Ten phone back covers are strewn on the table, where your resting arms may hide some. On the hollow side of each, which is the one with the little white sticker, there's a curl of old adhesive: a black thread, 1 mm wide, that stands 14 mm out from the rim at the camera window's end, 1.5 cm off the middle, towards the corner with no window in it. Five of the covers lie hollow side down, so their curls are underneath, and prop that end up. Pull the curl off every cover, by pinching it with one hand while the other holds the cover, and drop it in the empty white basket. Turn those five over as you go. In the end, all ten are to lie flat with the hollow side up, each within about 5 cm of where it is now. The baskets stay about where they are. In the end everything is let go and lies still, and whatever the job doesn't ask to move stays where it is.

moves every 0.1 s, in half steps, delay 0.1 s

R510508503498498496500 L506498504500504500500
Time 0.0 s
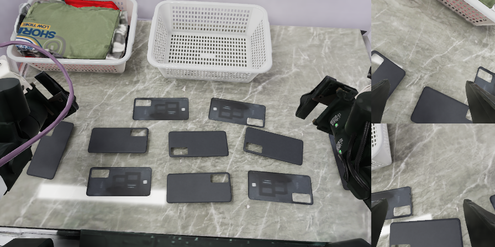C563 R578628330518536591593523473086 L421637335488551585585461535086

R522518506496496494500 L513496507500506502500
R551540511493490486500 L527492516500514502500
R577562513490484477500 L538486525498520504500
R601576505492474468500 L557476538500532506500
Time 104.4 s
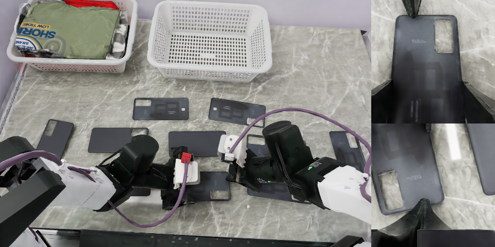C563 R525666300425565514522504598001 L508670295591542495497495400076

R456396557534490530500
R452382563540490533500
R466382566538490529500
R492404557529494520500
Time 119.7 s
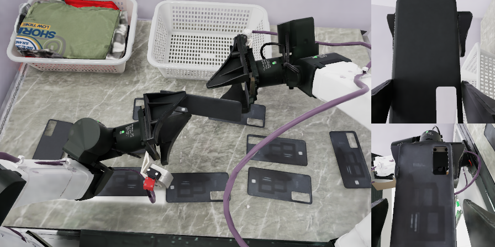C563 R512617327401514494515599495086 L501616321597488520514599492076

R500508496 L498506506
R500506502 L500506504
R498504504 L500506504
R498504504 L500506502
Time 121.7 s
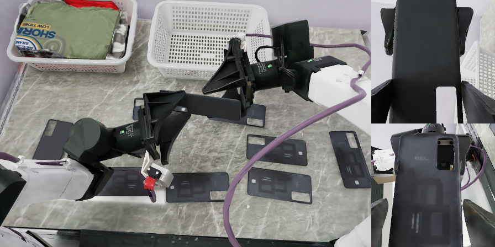C563 R509617324401513490514599495086 L501616321597488521514599491076

R489504491
R491504493498498498500
R496504496
R498504498
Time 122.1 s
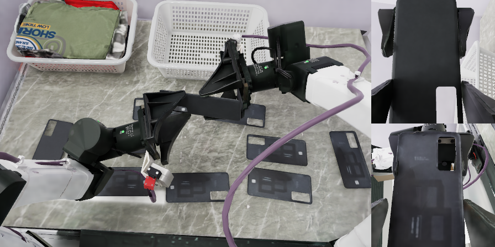C563 R508617323402513488514599495086 L501616321597488521514599491076

R498504500
R500504500
R500504500
R498504500
R500504500
R500504500
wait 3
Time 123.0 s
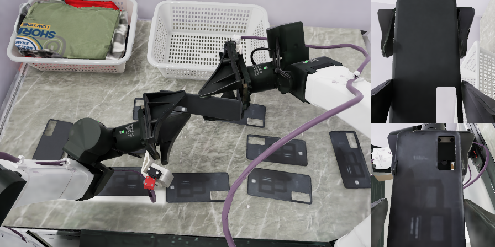C563 R508617323402513487514599494086 L501616321597488521514599491076

hold
R498502502502500500478
R500500502502500500478
R500500502502500500483
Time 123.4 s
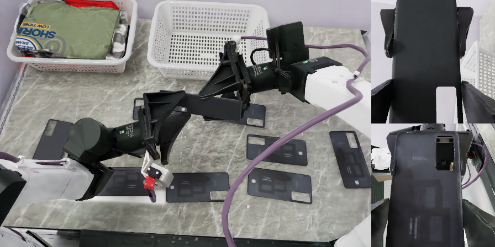C563 R508618323402514488514599494078 L501616321597488521514599491076

R500498500502500500488
R500498500502500500488
R500498500502500500488
hold
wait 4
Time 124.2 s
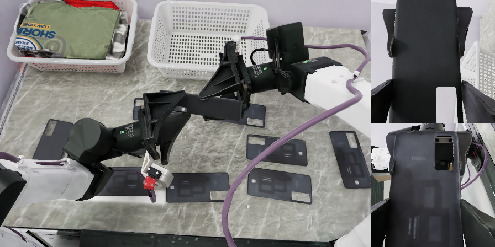C563 R508618323402514488515599494076 L501616321597488521514599491076

hold
hold
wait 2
L500500502500500500514
L500500502500500500511
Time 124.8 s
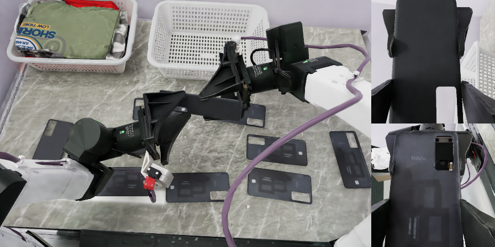C563 R508618322402514488515599494076 L501616321597488521514599491076

L500500502502500500509
R500496500
R500494500
R500494498 L500496500
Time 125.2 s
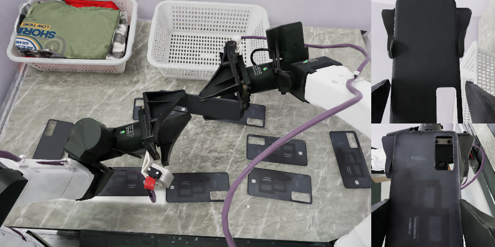C563 R508618323402515488515599496076 L501617321597488521514599490085

R500494498 L500494498
R500494498 L502494496502502500500
R500496498 L503494492504506500500
R500494498 L508498475504516502500
R500496498 L513500461506526504500
R502500502502500502490 L518504441505538508500
R507506508506500502490 L519508427503548510500
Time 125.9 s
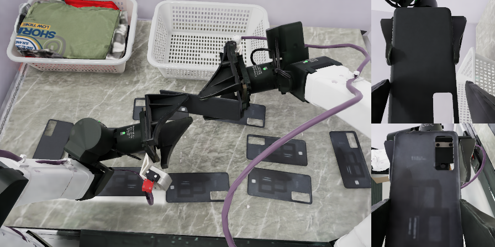C563 R508618323402515489516599495076 L502617318598490515512599490085

R513522515520504501490 L516508435491544511500
R520538523534506500490 L513508449479536511500
R528562532554508496490 L507504481461518513500
R533584536568510493490 L503498508447502514500
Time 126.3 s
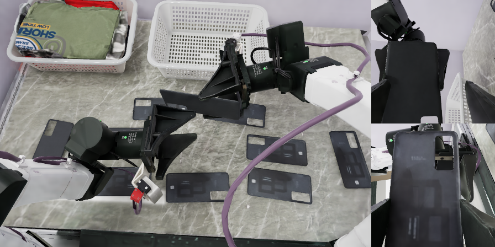C563 R508619324402514489514599503076 L505620310600495496505599485085

R535600536576510491490 L500500528435488514500
R530602534581508488490 L497508540427480515500
R520594529585502488490 L493522547421472517500
R514588525589498486490 L489532549419468518500
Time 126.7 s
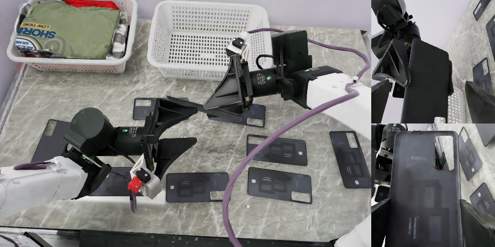C563 R511628327402518496516593533076 L505620312600500497499592460085

R509582519589494486490 L485536547419466520500
R505578516589492486490 L481538543421464519500
R501574508589490486490 L477542538423462519500
R492568503589486486490 L472544532425462519500
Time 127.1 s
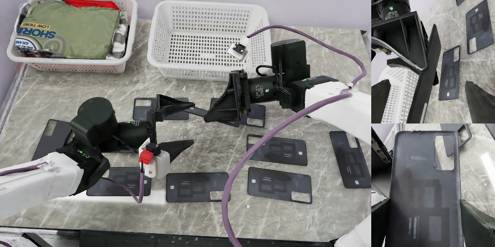C563 R512637330403523501518573566076 L504627317599511509498572430085

R488562497591482486490 L468550524425460519500
R488552497593480488490 L465550520427460519500
R490550495593480488490 L461552513429458521500
R489548491592478490490 L458552507431458521500
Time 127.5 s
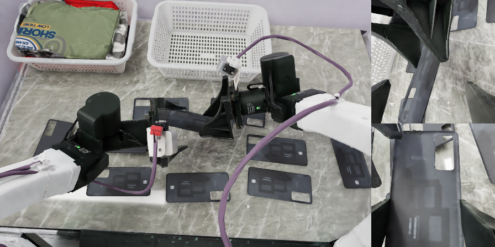C563 R509646328404528500512544589076 L500637320595526519506543410085

R491548491588478490490 L456554501435460522500
R493548488582478490490 L456554497437462522500
R499556490563484490490 L462556495447468522500
R503564492547488489490 L468560494453474519500
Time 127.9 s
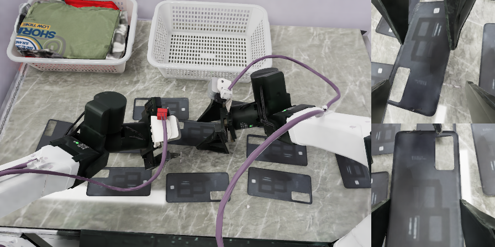C563 R506653324405531498501511599076 L494647319587544523518515403085

R508572493525494488490 L478564496463482517500
R512584493507496485490 L484564497469488516500
R515586487495500486490 L490546501479492511500
R517576485491500487490 L494528504486494507500
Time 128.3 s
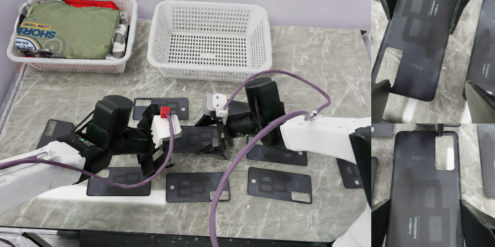C563 R506660323406535497496500600076 L491658316580556520525499403085

R515556487495502490490 L499506510494494502500
R513542487497502492490 L501494512
R511534489497502492490 L501488514
R511530489500502494490 L503486514
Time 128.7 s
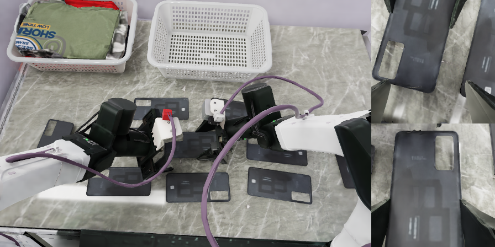C563 R506665323407537495496503600076 L490662315578559518526495404085

R511528491500502494490 L503486514
R511528489500502494490 L503486514
R511528489500502494490 L503488512
R511528489500502494490 L501494508
R509524491498502494490
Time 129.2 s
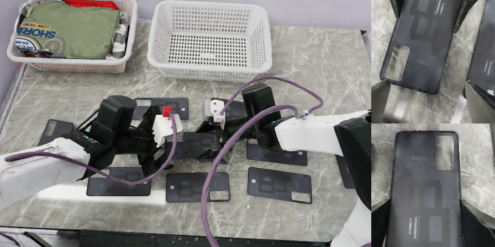C563 R507666322407537495496503600076 L490661317579559519527495404085

R508516495
R504506500
hold
hold
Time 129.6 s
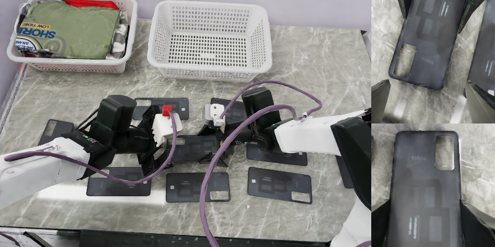C563 R507669321408539496496503600076 L490661317578559520528495404085

hold
L500504502
L498508504
L496518506502500502460
L497524508504500502460
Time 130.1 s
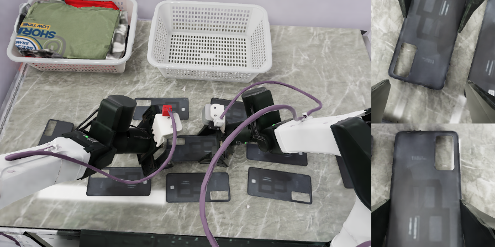C563 R507669321408539496496503600076 L490662317578559519528494404080

L499520508506502502460
L501518510506502500476
L501518508508502499481
L501520508508502499492
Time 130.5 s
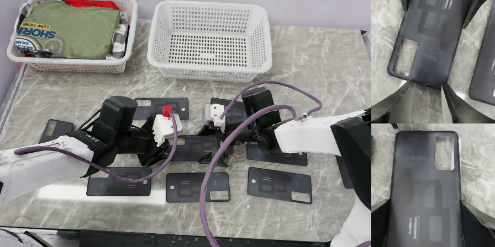C563 R507669321408539496496503600076 L489665318577561519529493405028

L498518506508502499500
L498518502508504499500
L498520500508504499500
L498518496506504500500
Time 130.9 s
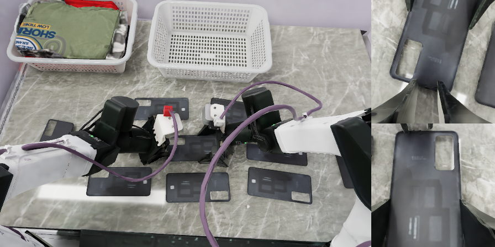C563 R507669321408539496496503600076 L490666320577560520529494405024

L496516494506504500500
L495512492
L493512490
L495512488
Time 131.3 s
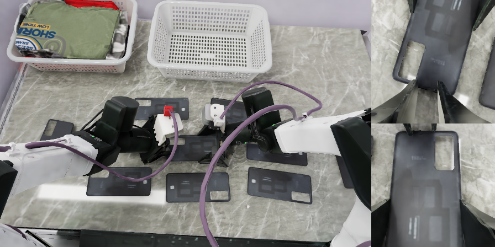C563 R507669321408539496496503600076 L490667320578560521529495405024

L495514488
L495510490
L500504496
L500504496
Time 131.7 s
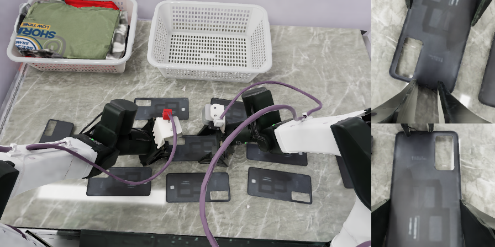C563 R507669322408539496496502600076 L489668320578559521529497404024

L500504496
L500504496
L500502496
L500504496
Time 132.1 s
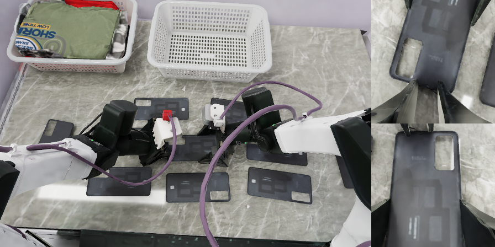C563 R507669322408539496496502600076 L489668320578559521528498404024

L500504496
L500502496
L500502496
L500504496
L500502496
L498502496
L498502496
L498502496
L500502496
L500502496496500500476
L500502496498500500476
L498502498498500500485
hold
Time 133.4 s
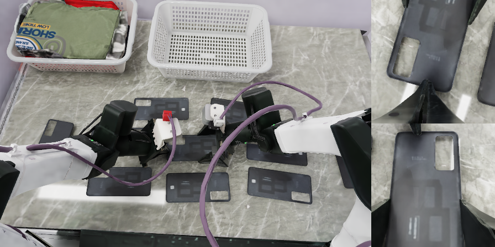C563 R507669322408539496497502600076 L489668319578559520527497404001

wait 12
L502496504
L504490506502500498500
L511476513508500495500
L517462519511502491500
L526444526517504487500
L534424534523506482500
L539406541529506478500
L543386549534508474500
L538374558538508471500
L533364566540508469500
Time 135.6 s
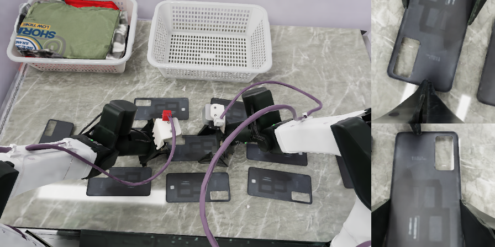C563 R507669322408539496497503600076 L489668319579559520527496404001

L532368564540508471500
L523372569540506473500
L514394557535506480500
L505422538525506486500
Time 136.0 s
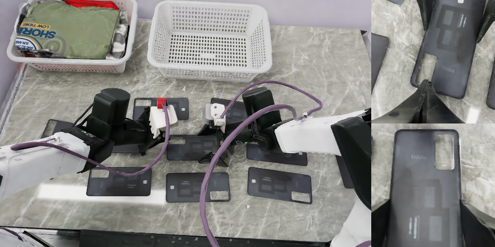C563 R508669322408539496497503600076 L490658325583551524526502404001

L504432532521506489500
L508436526521508491500
L508436524519508491500
L504436524519506491500
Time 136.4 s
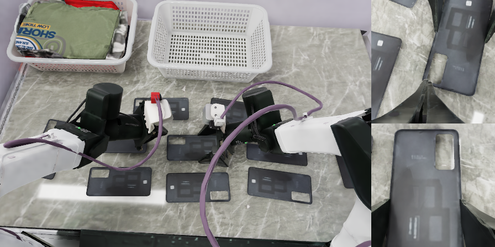C563 R508669322408539496497503600076 L488656327584549525526504404001

L502436524517506491500
L506436524517506491500
L511438521517506491500
L515442517517506491500
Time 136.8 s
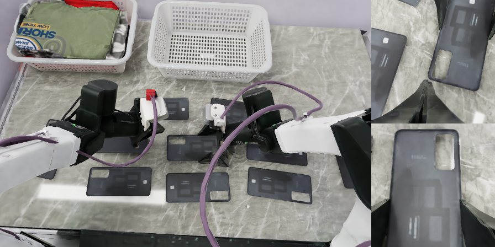C563 R508669322408539496497503600076 L486655329584548525526504404001

L515444515517506491500
L515444517517506491500
L513446517518504493500
L513450517516504493500
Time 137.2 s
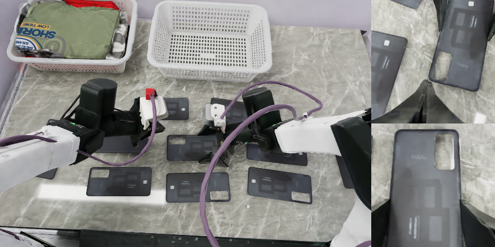C563 R508669322408539496497502600076 L487653329585547524525505403001

L509466511512502495500
L506486504
hold
hold
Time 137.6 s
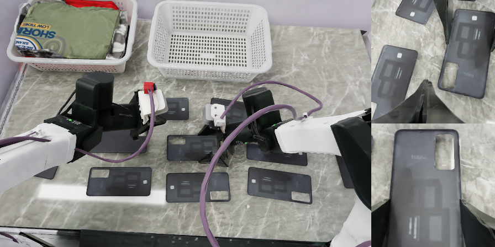C563 R508669322408539496497502600076 L488647331586543526524510403001

hold
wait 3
L498504502
L498506500
L498506500
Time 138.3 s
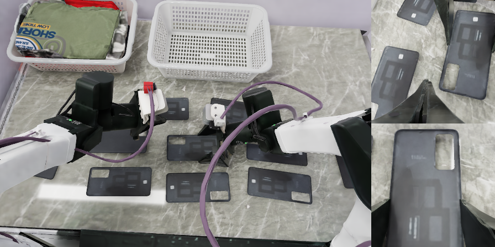C563 R508669322408539496497502600076 L488647331587543526524511404001

L498506498
L498506498
L498508498
L503500510498498500500
L507494520498494502500
R498498500500500500514 L518474555498486502500
R498498500500500500511 L526454590498476500500
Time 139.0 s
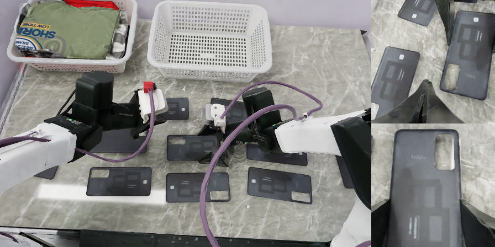C563 R508669322408539496497502600076 L488647332586542527525512404001

R498498500500500500510 L535436626494464500500
R500500504 L537432638490456501500
R500492506504500500500 L536440644482448499500
R499486508506500502500 L530450646478442499500
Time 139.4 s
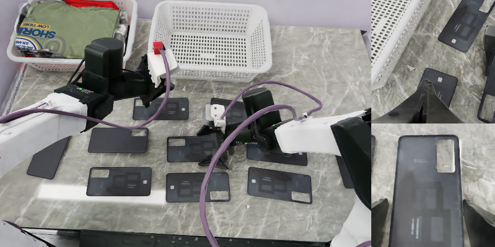C563 R507669321408538495496503600085 L494634352583539541538515409001

R497464512512500503500 L524470645474436498500
R495444516519502507500 L518482641472432496500
R492418523527500510500 L511504634470430494500
R486394529535500516500 L505516630468426494500
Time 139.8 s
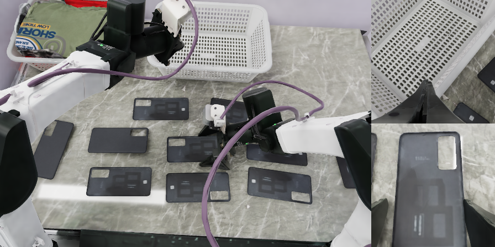C563 R509668320409541496497505600086 L499625376571539559561508421001

R482382533540496521500 L500540614468430496500
R480382533542496523500 L497560600468434498500
R480406529535494520500 L497592572468448502500
R482426525529494518500 L500610556468462506500
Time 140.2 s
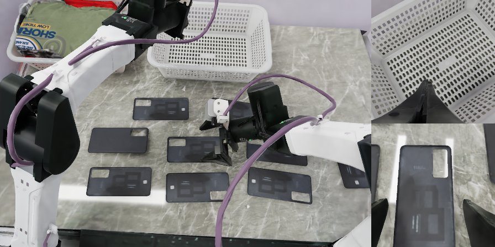C563 R509660322408540500499497600086 L500628395553543573581498442001

R484438523527494516500 L502610532471474510500
R484438523527494516500 L503598518475484510500
R482438525527494516500 L502566502481490509500
R482438525527494516500 L504534498488492505500
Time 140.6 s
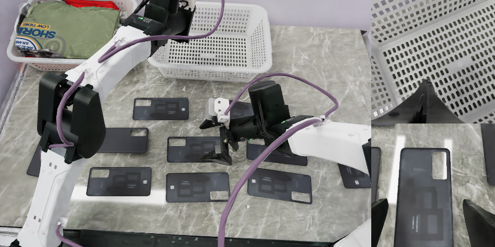C563 R509659321408539500499497600086 L500644402543554572587495451001

R484440525527494516500 L504510496494494502540
R484448523525496514500 L506500498498494502540
R485460519519496513500 L506500498498494502540
R489474515515496509500 L506500498498494502520
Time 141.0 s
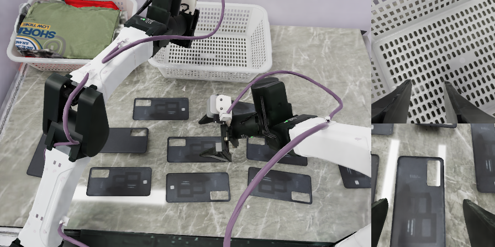C563 R508654323407536502498490600086 L500647402542557571588494452039

R493484511508498505500 L506502498498496502516
R495492508 L506506498498496502508
R498496506 L506508498
L502508498
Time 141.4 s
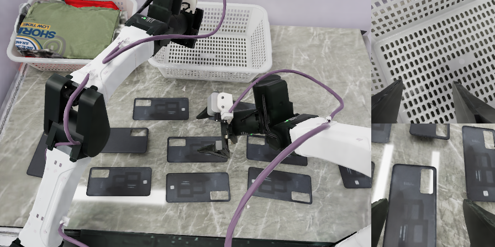C563 R506651324405533502497485599086 L501646402541557571588495453056

L500504498
R500504500
R500504500 L498496502
R500504500
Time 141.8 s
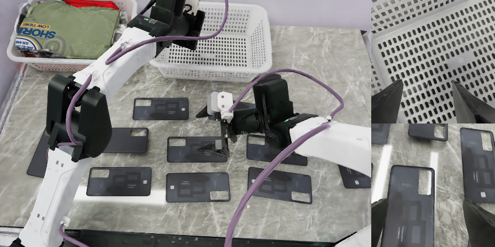C563 R506651325405532502497484599086 L501647401540558571589495454057

R502506498 L498496502
R502506498 L498496502
R502506498 L498496502
R502506498 L498496502
R502506498
R502506498
R502506498
R502506498
R502504500
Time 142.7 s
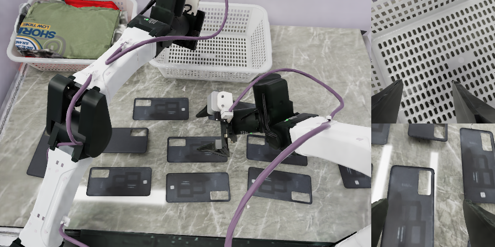C563 R506651325405532502497485599086 L501647401540558571589495454057

R502504500
R488502499 L498486498502500498500
R474498500 L498474496506500498500
R435494494502500498500 L489446489510500495500
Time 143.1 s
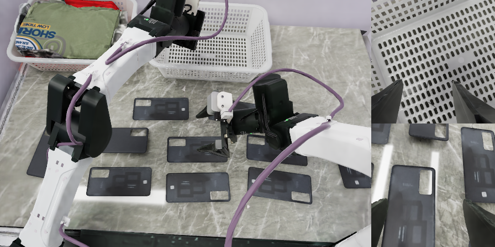C563 R506651324406533502497485599086 L501647401540558571589495454057

R403488495 L481416481516500493500
R369484487 L454384467520504499467
R352484480500508500500 L437350462528510502467
R349490466496514502500 L403354456527520514476
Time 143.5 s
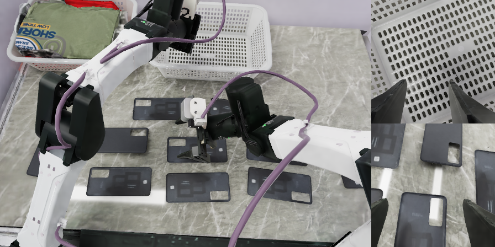C563 R490650319406535497491486599086 L498645396539559570589496454037

R351496456492518505500 L374380450522530527500
R366508449490522505500 L355426438513538537500
R378514448488522505500 L350466420503544546500
R407524462488522503500 L357496397495550548500
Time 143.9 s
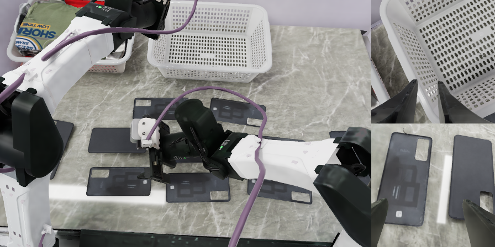C563 R468653306407537495491491599086 L479626391540556573584510446024

R430530479490522503500 L366508381491554547500
R462538501492520499500 L377514366491556541500
R481544513494516496500 L384516358490558537500
R489534519496512498500 L397524349490560531500
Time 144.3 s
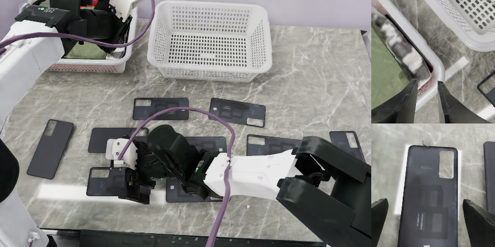C563 R459661298409541496495498600086 L455626377539567563569524431024

R491522519500510502500 L409532342490562527500
R489506517502508504500 L424546331487562521500
R487494517505506508500 L438556322487562517500
R487490515505506508500 L459564316487562509500
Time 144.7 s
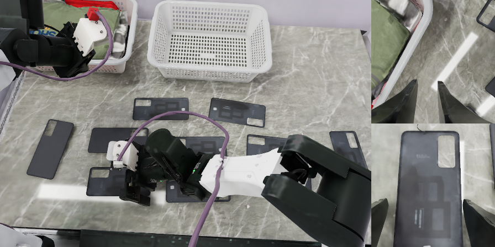C563 R459666298410544498498501600086 L438628356542575552548530418024

R487490515505504508500 L475568311488562503500
R489490515505504508500 L495574310490562495500
R489490515505504508500 L509578309489560489500
R489490513504504506500 L529582314489556481500
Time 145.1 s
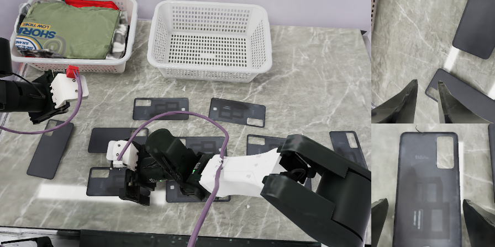C563 R459666299410543498498501600086 L430637332548579539526529408024

R493490511502504506500 L544582321488554475500
R494492506 L551582342482546469500
R498496504 L555580364476536466500
L551576394464526464500
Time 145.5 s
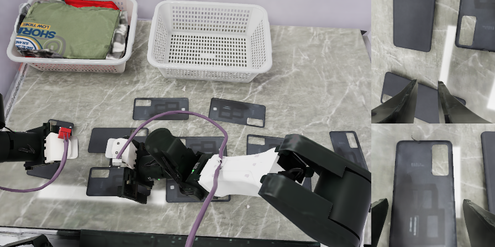C563 R457664300409540500500500600086 L431649310558578524508524403024

R504504500 L548574415453516463500
R504504500 L541564431452510467500
R504504500 L536552437456504471500
R504504500 L532528446466502476500
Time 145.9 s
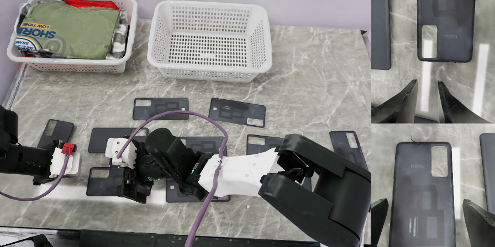C563 R457664300408540500500499600086 L434660302566575507501508400024

R504504500 L531514452474500478500
R504504500 L529506456481498479500
R504504500 L529500456483498481500
R502504500 L527500456483498481500
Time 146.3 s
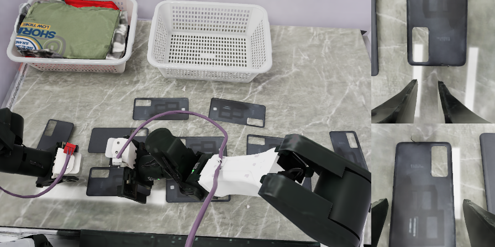C563 R457664300408540500500499600086 L435663301568573502501502400024

R502504498 L527500456483498483500
R502504498 L527500456483498483500
R502504498 L525500460483498485500
R504504500 L518496473487500489500
